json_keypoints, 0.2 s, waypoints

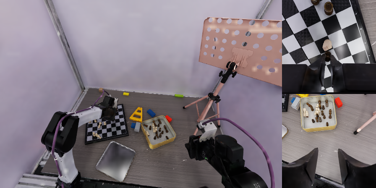R 183 -239 267, 80 29 -52, 34 -94 0, 45. L 421 212 42, 55 -4 -83, -9 -100 -1, 11. Camera -89 -22 828, 71 5 -71, 9 -100 3
{"right": {"points": [86.9, -274.3, 329.1, 171.8, -208.6, 266.6, 194.1, -269.3, 266.4]}, "left": {"points": [355.2, 216.9, 142.3, 419.8, 196.1, 42.1, 422.6, 227.2, 42.3]}}

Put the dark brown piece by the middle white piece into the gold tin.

{"right": {"points": [87.1, -275.1, 329.4, 172.0, -209.3, 266.7, 194.4, -270.6, 266.6]}, "left": {"points": [355.7, 218.8, 182.6, 420.1, 200.5, 82.3, 422.3, 222.8, 82.2]}}
